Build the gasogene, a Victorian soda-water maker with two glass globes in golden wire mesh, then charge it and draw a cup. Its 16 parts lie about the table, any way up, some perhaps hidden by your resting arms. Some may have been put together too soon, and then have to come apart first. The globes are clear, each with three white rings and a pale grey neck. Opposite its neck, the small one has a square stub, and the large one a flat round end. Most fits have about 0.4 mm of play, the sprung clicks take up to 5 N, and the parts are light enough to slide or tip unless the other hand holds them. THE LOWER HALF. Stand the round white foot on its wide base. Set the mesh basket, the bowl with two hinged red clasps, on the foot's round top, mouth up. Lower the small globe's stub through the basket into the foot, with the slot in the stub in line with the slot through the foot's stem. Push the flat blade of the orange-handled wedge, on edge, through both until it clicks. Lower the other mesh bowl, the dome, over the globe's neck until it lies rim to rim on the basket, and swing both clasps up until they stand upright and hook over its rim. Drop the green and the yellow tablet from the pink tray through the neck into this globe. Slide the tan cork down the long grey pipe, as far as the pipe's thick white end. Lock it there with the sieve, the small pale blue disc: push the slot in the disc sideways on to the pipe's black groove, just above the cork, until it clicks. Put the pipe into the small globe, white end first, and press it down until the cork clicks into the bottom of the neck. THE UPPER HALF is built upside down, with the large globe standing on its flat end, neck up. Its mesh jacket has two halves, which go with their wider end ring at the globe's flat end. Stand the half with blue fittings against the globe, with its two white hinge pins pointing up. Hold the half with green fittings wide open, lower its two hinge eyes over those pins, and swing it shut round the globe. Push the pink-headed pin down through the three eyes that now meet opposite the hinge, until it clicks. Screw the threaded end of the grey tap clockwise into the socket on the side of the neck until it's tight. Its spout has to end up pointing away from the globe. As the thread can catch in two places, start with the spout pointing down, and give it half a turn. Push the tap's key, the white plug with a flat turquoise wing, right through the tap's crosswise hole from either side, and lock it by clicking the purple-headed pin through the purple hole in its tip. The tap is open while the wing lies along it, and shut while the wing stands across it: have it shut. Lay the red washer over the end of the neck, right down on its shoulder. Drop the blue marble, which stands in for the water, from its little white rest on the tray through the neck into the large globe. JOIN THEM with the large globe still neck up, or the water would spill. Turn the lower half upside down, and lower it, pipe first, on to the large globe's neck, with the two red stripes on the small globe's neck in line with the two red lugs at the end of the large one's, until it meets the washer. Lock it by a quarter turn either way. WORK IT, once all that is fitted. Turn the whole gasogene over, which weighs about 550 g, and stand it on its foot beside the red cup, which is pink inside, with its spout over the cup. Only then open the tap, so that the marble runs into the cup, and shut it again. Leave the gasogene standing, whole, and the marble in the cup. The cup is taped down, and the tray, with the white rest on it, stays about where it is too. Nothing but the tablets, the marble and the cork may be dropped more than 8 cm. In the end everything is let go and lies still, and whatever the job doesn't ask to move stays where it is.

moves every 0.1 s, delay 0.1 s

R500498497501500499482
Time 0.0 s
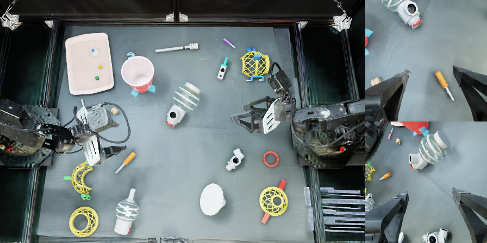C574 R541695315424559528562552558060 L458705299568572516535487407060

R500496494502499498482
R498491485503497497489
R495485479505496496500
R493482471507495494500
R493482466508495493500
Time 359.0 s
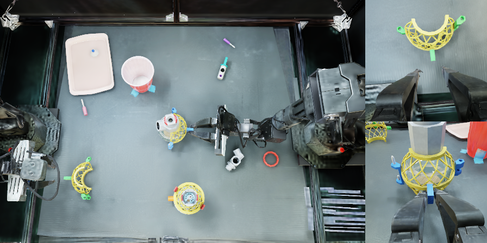C574 R508722309405527512512499599007 L409714274550586497499497400028

L501502495
L503501496
L504503496
L507508496
L510513498
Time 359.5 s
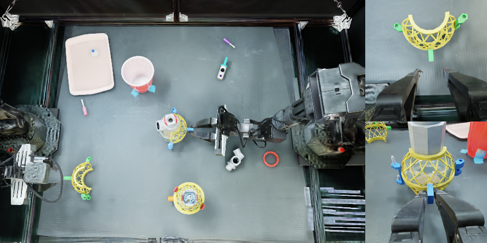C574 R508722309405527512512499599007 L410717272550587499501498400028

L511515501
L510514501
L507511502
L506509501
L505508501
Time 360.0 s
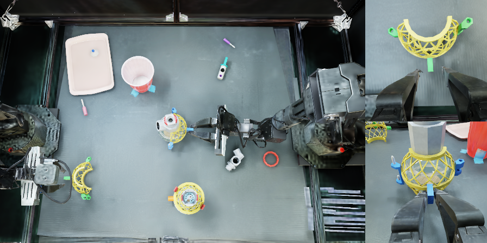C574 R508722309405527512512499599007 L414722272550587499502497400028

L505508502
L505508502
L505508501
L504506502
L504504502
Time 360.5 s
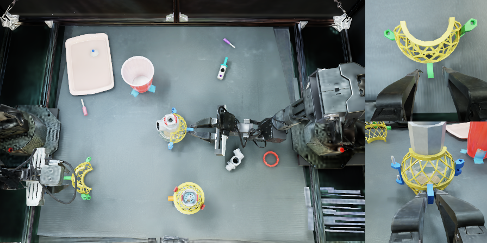C574 R508722309405527512512499599007 L415725272550586499502498400028

L502503502
L502501502
L501501502
L501501503
L501500502
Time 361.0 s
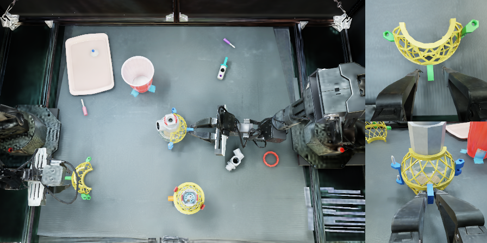C574 R508722309405527512512499599007 L416726272550586499502498400028

L501500502
hold
hold
hold
hold
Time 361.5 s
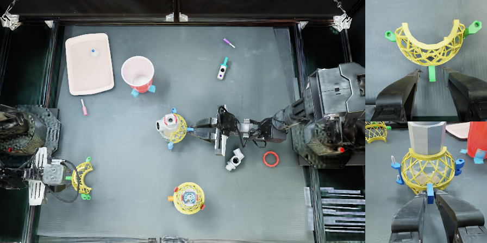C574 R508722309405527512512499599007 L416726273550587499503498400028

L500500499500500500473
L500500499500500500473
L500500500500500500486
L500500500500500500494
L500500500500500500494
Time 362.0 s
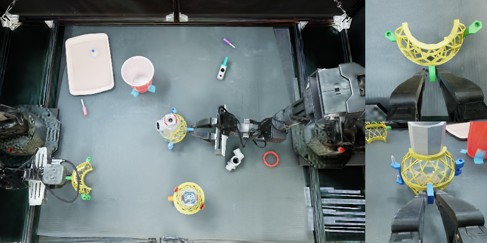C574 R508722309405527512512499599007 L416726273550587499503498400007

L500500499500500500494
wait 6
L500493500
L500487500
L500478499
L501472496
L501473496
L501476495
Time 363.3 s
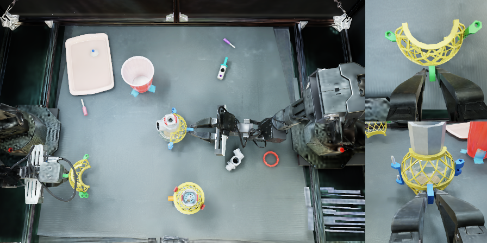C574 R508722309405527512512499599007 L416719274550587501503499400007

L501484495
L501491496
L501495495
L501495495
L501496495
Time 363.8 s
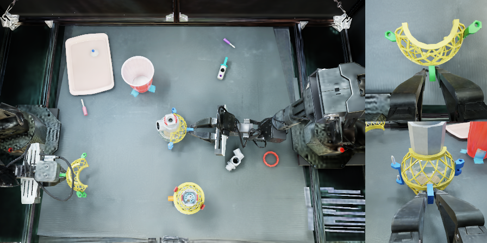C574 R508722309405527512512499599007 L415716274549587501504499400007

L501496496
L501496496
L501497497
L500499498
hold
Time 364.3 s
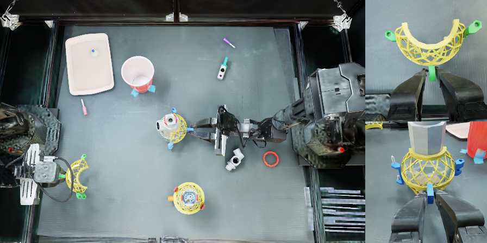C574 R508722309405527512512499599007 L416715273550587500503498400007

hold
L506501502500497500494
L512501504500494500494
L525503510500488500494
L535504514501484500494
L528503511501487500494
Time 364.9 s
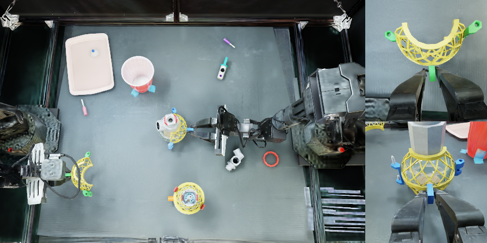C574 R508722309405527512512499599007 L423715275550587505515497401007

L528503512500486500494
L532503512500485500494
L530503513500485500494
L532503513500484500494
L534504513500483500494
